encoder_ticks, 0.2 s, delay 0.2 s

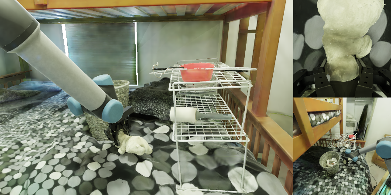R joints -169 -54 102 -151 -95 87, 631 235 59, 24 -5 -97, -95 -23 -22, 52. Camera 232 -476 511, 58 76 -30, 79 -61 -1
125,1431,3211,327,962,3043,52

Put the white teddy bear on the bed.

125,1437,3211,321,962,3043,85
